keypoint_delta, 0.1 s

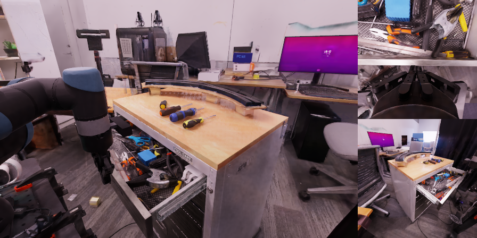R -214 360 393, 0 100 -1, 65 0 -76, 1. Camera 295, 0 41 91, 100 1 0

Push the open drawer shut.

R503500501504499498498499504
